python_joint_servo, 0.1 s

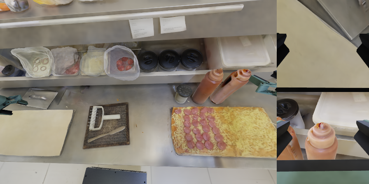R joints 95 -57 -33 -88 74 73 -41, 584 -683 276, 91 24 -35, 25 -97 0, 73. L joints 48 88 -94 -103 -10 132 -58, 485 452 96, 19 0 -98, 64 -76 12, 75. Camera 290 -275 624, 52 10 -85, 7 -99 -8
right.servo_j([1.656, -0.993, -0.576, -1.534, 1.291, 1.273, -0.721])
right.gripper.move(0.073)
left.servo_j([0.835, 1.532, -1.649, -1.791, -0.179, 2.299, -1.020])
left.gripper.move(0.075)

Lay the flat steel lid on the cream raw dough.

right.gripper.move(0.075)
left.servo_j([0.818, 1.594, -1.700, -1.729, 0.002, 2.190, -1.220])
